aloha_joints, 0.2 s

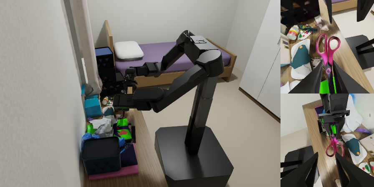R joints -34 18 32 -81 -55 44 66, 455 -19 156, 12 75 -65, 96 -25 -12, 45. L joints 66 -20 -83 46 26 -68 5, 502 57 94, -15 -68 -71, -98 22 -1, 27. Camera 496 1074 904, -9 -82 -56, -99 11 0
[1.155, -0.351, -1.448, 0.805, 0.459, -1.190, 0.083, 0.27, -0.599, 0.313, 0.558, -1.420, -0.956, 0.767, 1.158, 0.45]

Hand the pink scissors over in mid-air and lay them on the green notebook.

[1.151, -0.440, -1.452, 0.820, 0.443, -1.189, 0.114, 0.13, -0.575, 0.338, 0.516, -1.317, -1.172, 0.792, 1.147, 0.45]
